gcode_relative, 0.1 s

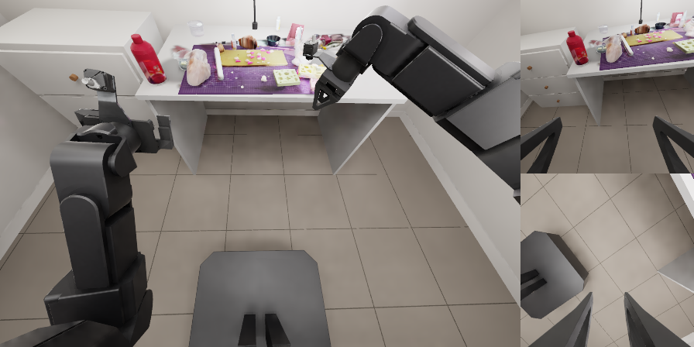R 610 -151 176, 15 21 -97, 81 -59 0, 35. L 516 275 196, 93 9 -35, 5 -99 -14, 99. Base. Camera 220 27 464, 50 -4 -87, -2 -100 3

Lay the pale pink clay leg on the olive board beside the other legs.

T1 G91 G1 X0.0 Y0.0 Z0.0 A0.0 B0.0 C0.0 S34.8
M100 (base) 4.9 0.5 0.0
